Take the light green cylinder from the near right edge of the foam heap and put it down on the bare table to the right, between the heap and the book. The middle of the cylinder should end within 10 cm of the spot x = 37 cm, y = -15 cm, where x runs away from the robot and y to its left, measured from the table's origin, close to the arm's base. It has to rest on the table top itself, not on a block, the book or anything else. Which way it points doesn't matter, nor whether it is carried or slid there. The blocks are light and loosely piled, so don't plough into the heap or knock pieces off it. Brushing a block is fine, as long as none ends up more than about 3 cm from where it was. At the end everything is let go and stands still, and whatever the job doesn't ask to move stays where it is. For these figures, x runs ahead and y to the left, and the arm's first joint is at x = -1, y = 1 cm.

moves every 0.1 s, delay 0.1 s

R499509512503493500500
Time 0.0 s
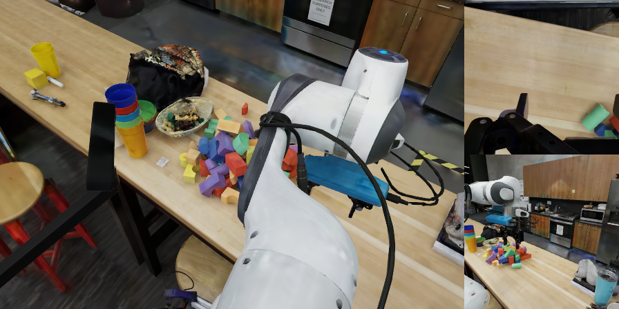C547 R551650351495599490412500547087e500597253

R499519524507486499500
R498518523506487500500
R495523527506487500500
R494524531507486501500
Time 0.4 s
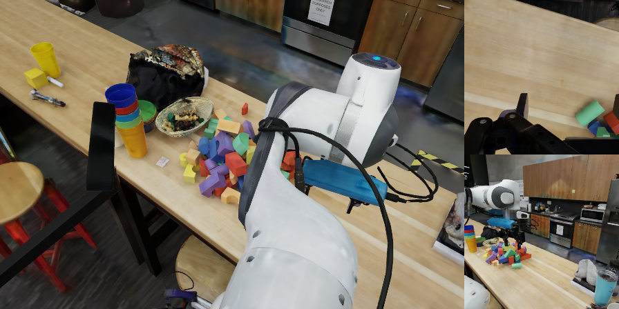C547 R552654356497600494408500539087e502597253

R494526535508485501500
R492529538509484502500
R492531539509483502500
R491531538509484503500
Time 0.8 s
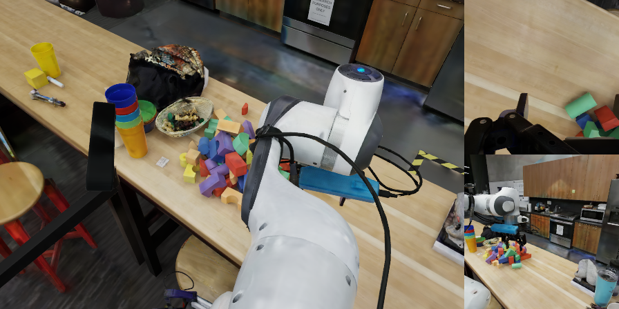C547 R551662366500600501403500525087e505595254

R491532537509484503500
R491532537509483503500
R491531535508484503500
R490533535508484503500
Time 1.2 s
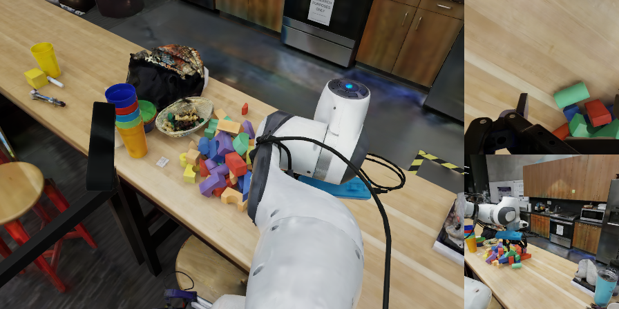C547 R550672376500600508400499508087e509592258

R490534535509484503500
R490534534509484503500
R491535531508484503500
R491534528508485503500
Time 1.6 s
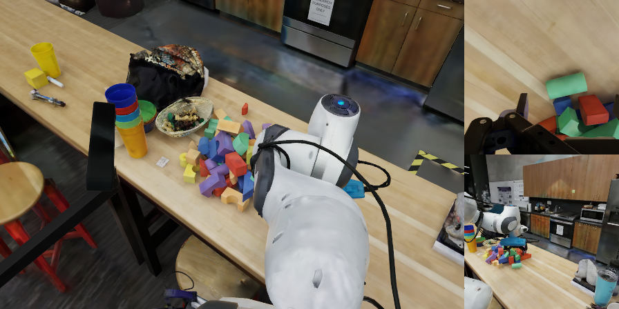C547 R548683386498599516400499492087e514589264

R492531525507487503500
R492526521506489503500
R493521517506490503500
R493516514506491503500
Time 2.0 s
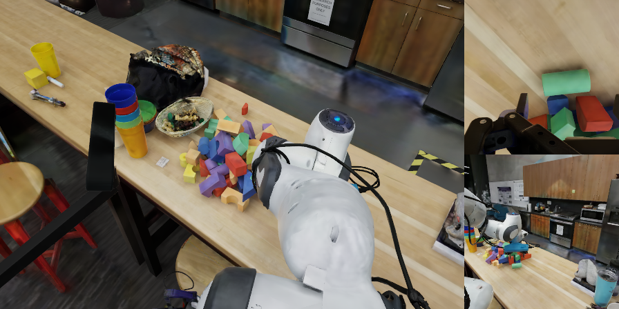C547 R547693392495598521402500479087e519587271

R494513511505492503500
R494510509505493502500
R494509508505494502500
R494508508504494502500
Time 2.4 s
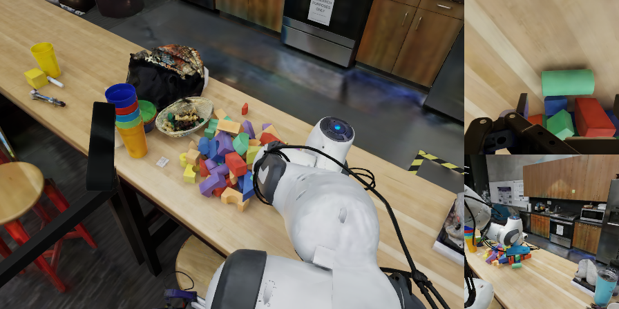C547 R547697394493597524404500471087e522586275

R494508507504495502500
R494508507504495503500
R495506507504496503500
R495504505503498502500
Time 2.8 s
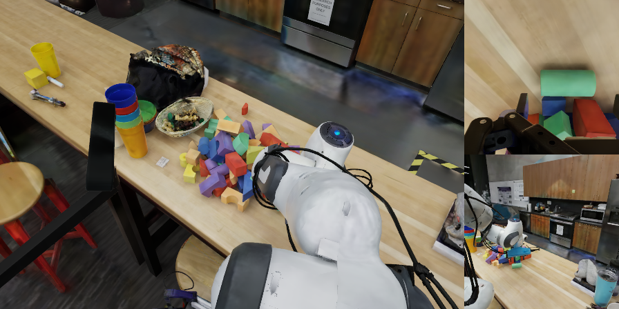C547 R546700396492596526406501466087e523585277

R496502504502499502500
R496500504502499502500
R496499504502499502500
R496499504502499502500
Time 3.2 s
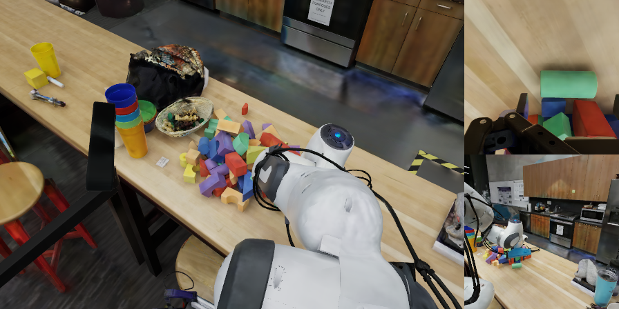C547 R546700396491596526406501465087e523585277

R496499503
R498500502
hold
hold
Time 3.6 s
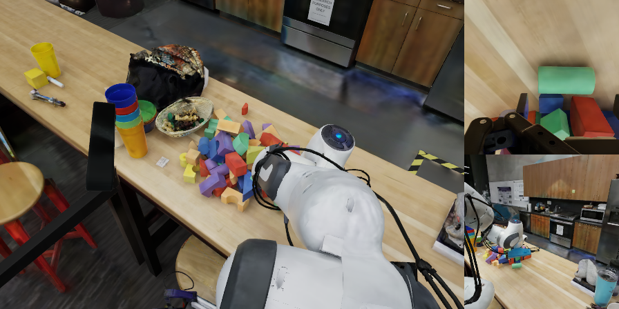C547 R545700397490596527407500464087e524585277

hold
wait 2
R498511504
R497521507
R497522506
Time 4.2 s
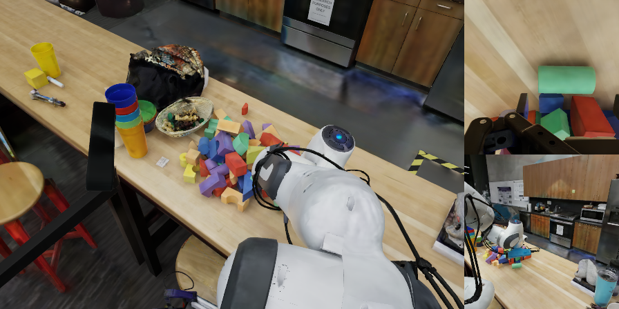C547 R545701397489595528407500465087e524585279

R498524506
R499522507
R499519507
R499516506
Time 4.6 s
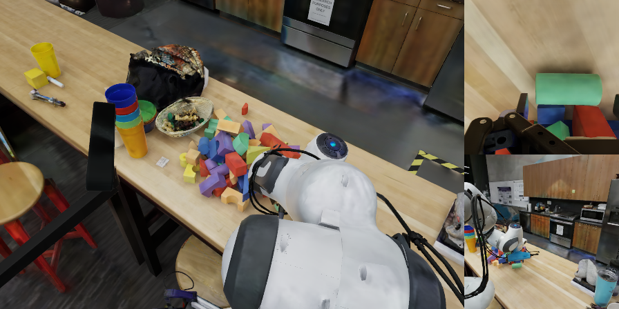C547 R544708399489595528406500465087e525584285

R499511505
R499508505
R499506505
R500506505
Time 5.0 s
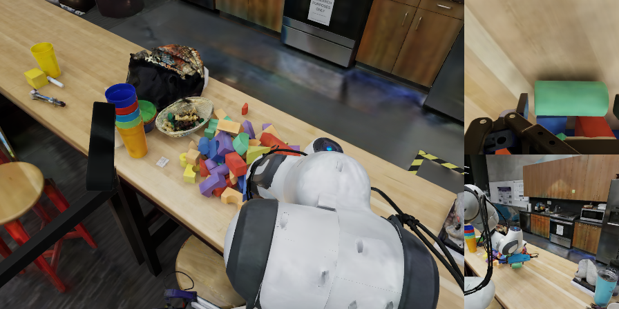C547 R543712400490596527406500465087e526584290

R500507505
R500506505
R500506505
R500503505
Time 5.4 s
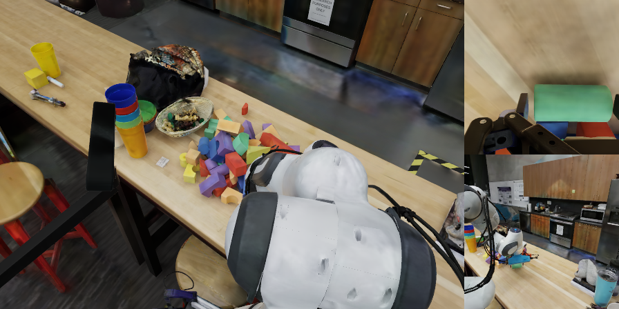C547 R543715400490596528406500465087e526584293

R500501505
R500499505
R500497505
R500497505
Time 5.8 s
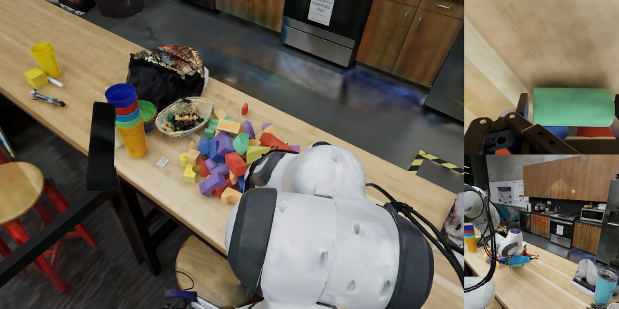C547 R543716400490596527406500465087e526584294

R500497504
R500498503
R500499502
hold
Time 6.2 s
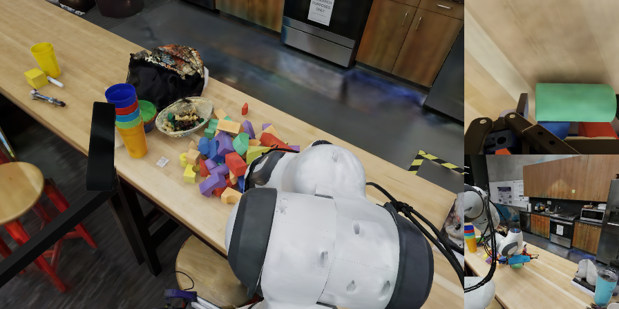C547 R543715401490595528406501465087e526584294

hold
hold
hold
hold
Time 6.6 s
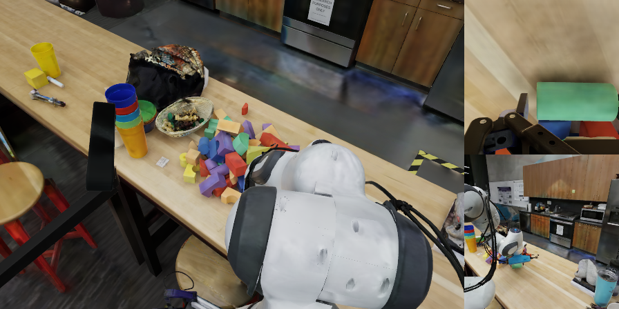C547 R543715401490596528406501465087e526584295

hold
hold
hold
R499500500500501500460
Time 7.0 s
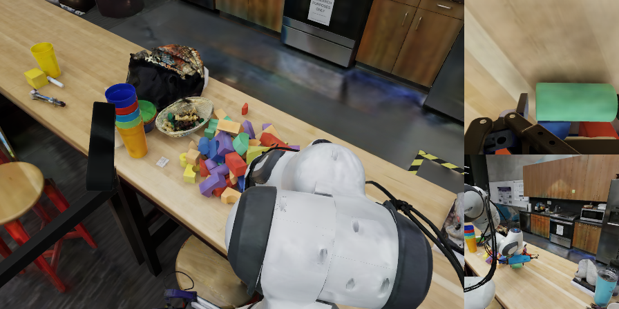C547 R543715401490596527407500464087e526584295

R500500500500501500460
R500500500500501500460
R500500500500501500460
R500500500500501500460
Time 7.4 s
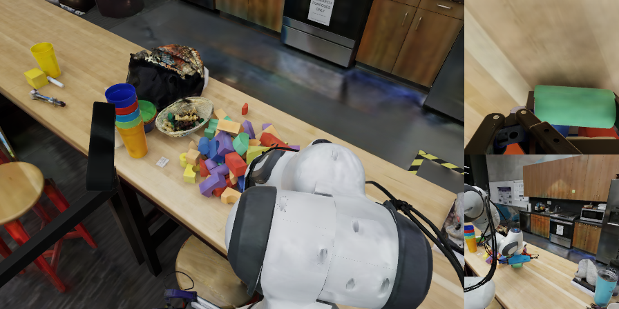C547 R543715401490596527407500464073e526584295

R500500500500501500460
R500500500500501500460
hold
hold
hold
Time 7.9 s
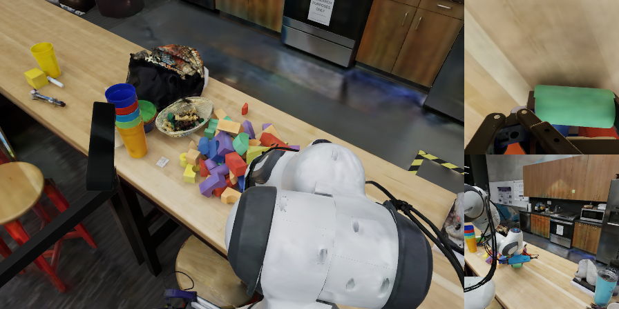C547 R543715401489596527406500465072e526584295

hold
R506485493
R512471487
R522465478
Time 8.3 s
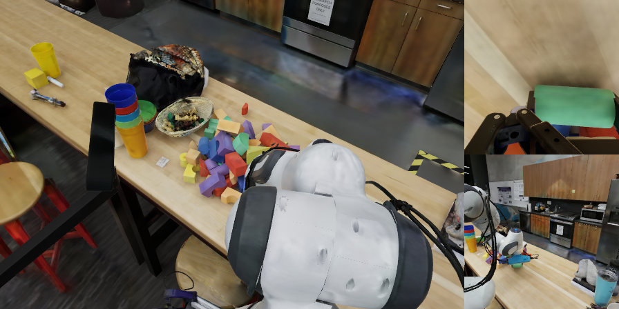C547 R543715401489596527406499466072e526584294

R529462471
R532464465
R524473470501498498490
R525481468501497498490
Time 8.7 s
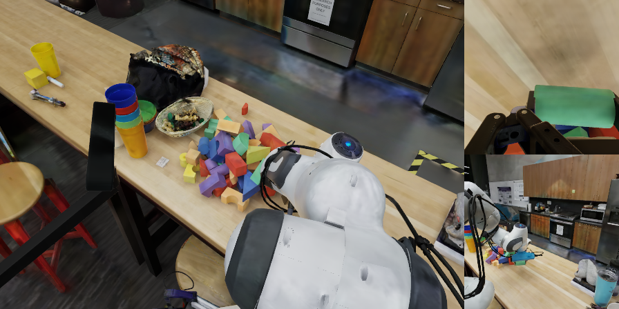C547 R552706397489596527405498468072e526584284

R528487465501496498490
R533490461500496498490
R527492466500496498490
R528493466500496498490
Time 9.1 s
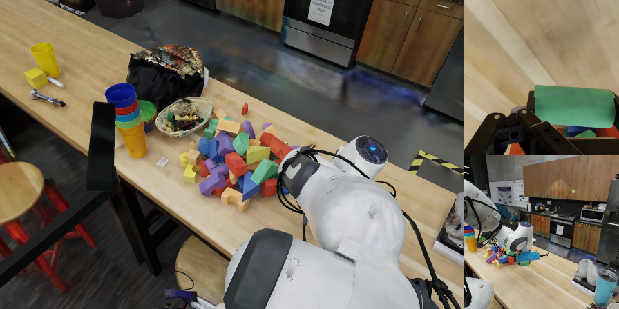C547 R560702391488595528405498468072e525585277

R529495466500496497490
R533496463500496497490
R526497468500497497490
R527498467500497498490
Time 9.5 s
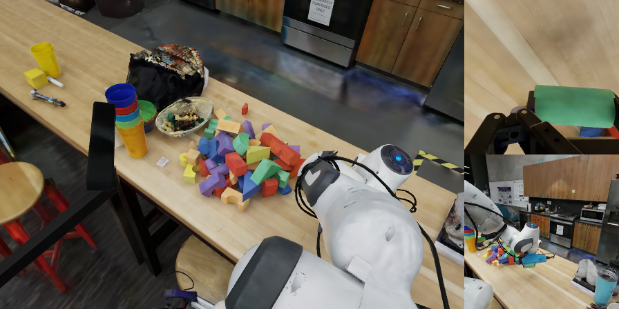C547 R571701383488595528405498468072e525586273

R529500467500496498490
R534502464500496498490
R528501470499496497490
R528504471499497497490
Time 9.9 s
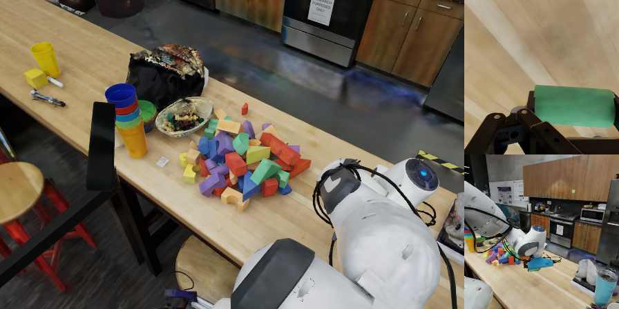C547 R580703375488595529405498468072e525587271

R529509471499496497490
R532512470498496498490
R530513473498497497490
R527516477497497497490
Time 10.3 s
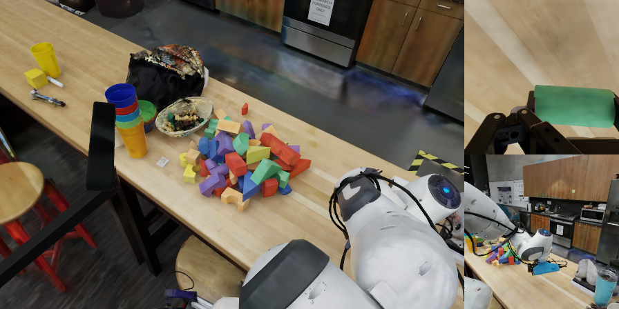C547 R587705369488594531405498468072e527587270

R522518482497497497490
R520518485497497497490
R518517489497497497490
R513512494498497497490
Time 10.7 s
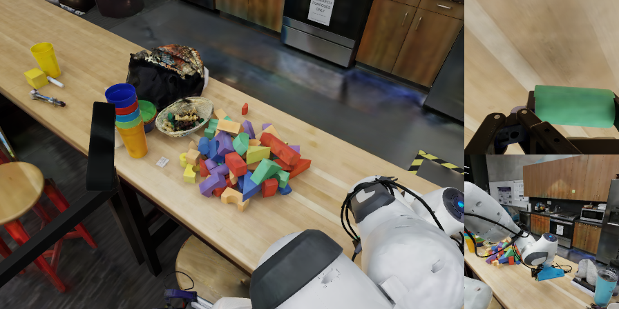C547 R593709363488595529405498467072e528587273

R510511498499497497490
R508511499499497497490
R507511499500497498490
R506512499
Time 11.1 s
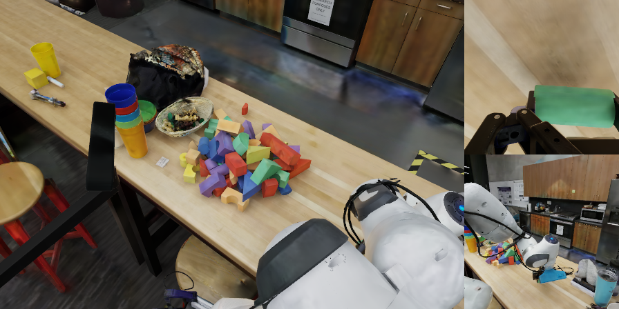C547 R595712362489595528406498467072e530586275

R506510500
R505509500
R504508501
R504506501
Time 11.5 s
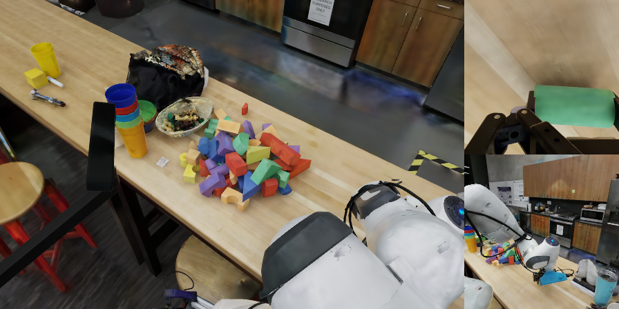C547 R595714362488595528406498466072e531586277

R504505501
R504504501
R504503501
R504503501
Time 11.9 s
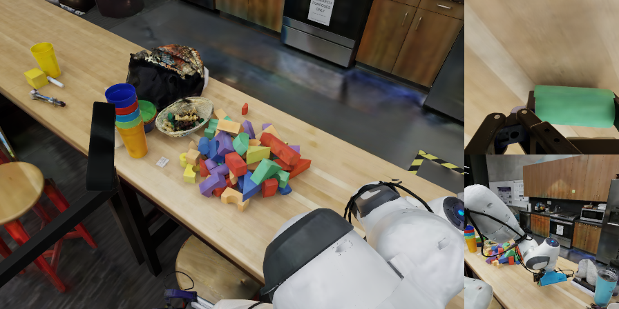C547 R596715362488595527406498466072e532586278

R503502501
R503502501
R502502501
hold
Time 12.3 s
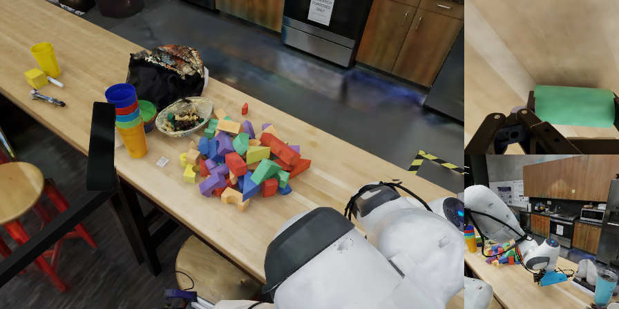C547 R596715362489595528406499465072e532586279

hold
hold
hold
hold
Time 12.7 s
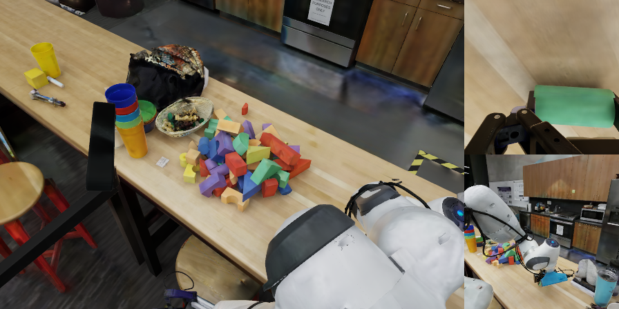C547 R597716362489596528406500465072e533586279

hold
R499499500500500500516
R499499500500500500516
R499499500500500500516
R499499500500500500512
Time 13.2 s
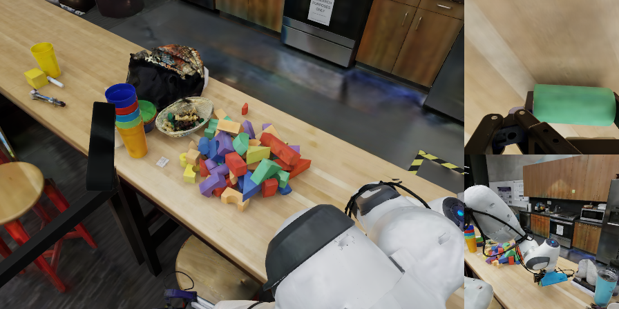C547 R597716362489596528406500465075e533586279

hold
hold
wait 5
R500485495
R502471491
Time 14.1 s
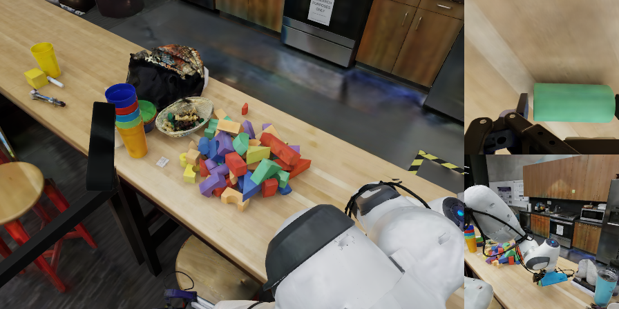C547 R597715362489596528406500465087e532586279

R504450484
R505433479
R503433478
R501439478
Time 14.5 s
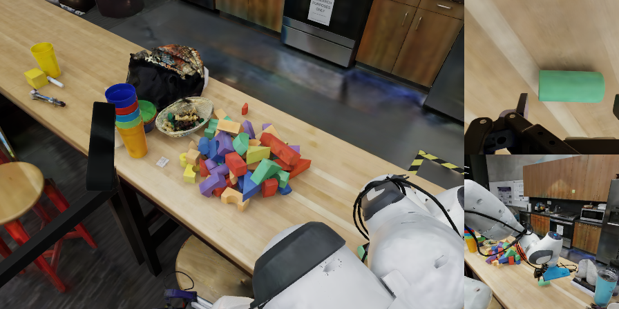C547 R599704360489596527407499464087e528587273

R498462483
R497481487
R497495491497501499500
R498501492496501499500
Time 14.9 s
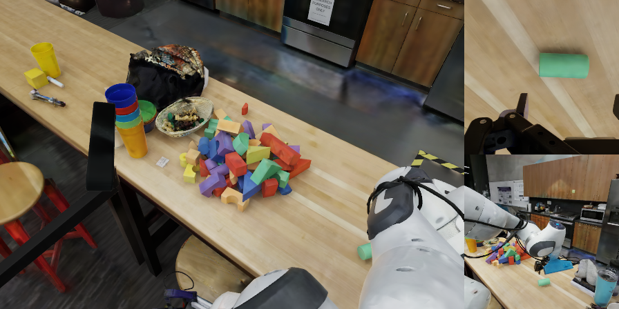C547 R599691357489594531407500464087e522589263

R498502492496501499500
R498503492496501499500
R498502493
R498501495
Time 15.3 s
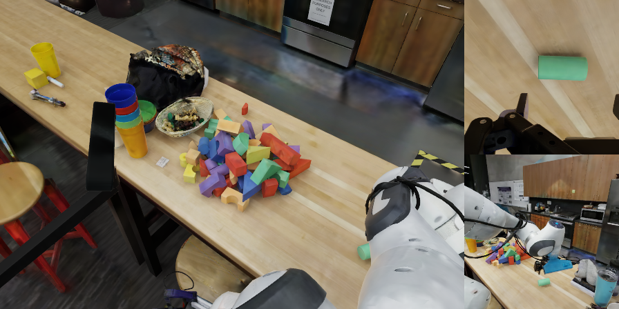C547 R599691356490595529406500465087e521590262

R499500497
R499499498
hold
R498499500
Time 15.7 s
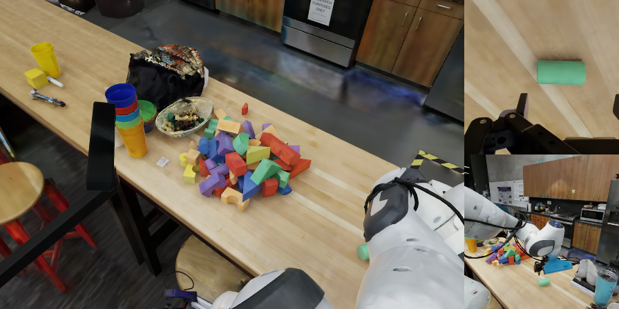C547 R599692355490596527406500465087e521590262

R498499501
hold
hold
hold
hold
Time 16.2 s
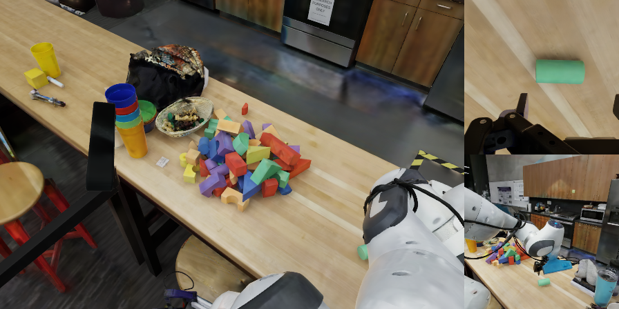C547 R599692355490596528406500465087e521590262

hold
hold
hold
hold
